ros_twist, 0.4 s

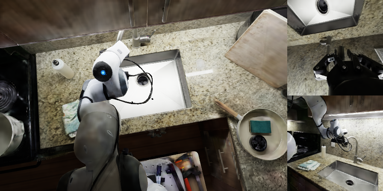R 721 -10 237, 60 -14 -79, 22 98 0, 46. Camera 276 -63 1115, 21 -4 -98, -18 -98 0

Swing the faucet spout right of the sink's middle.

twist: {linear: {x: -0.066, y: -0.111, z: -0.001}, angular: {x: 0.00, y: 0.00, z: 0.28}}
gripper: {position: 0.046}
